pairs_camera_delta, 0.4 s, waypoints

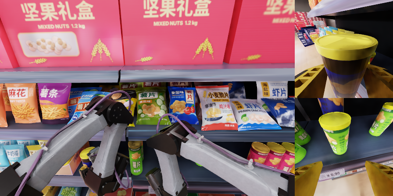R 105 404 705, 23 12 97, 97 7 -23, 92. L -254 299 632, -72 -9 69, 68 -30 67, 68. Camera 385, -2 -91 -40

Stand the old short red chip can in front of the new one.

R: position x=-18 y=-22 z=-1 rotation rx=+3.0 ry=+2.6 rz=+0.6 grip=+1 | L: position x=+0 y=+0 z=+0 rotation rx=+0.1 ry=-0.1 rz=+0.0 grip=-11
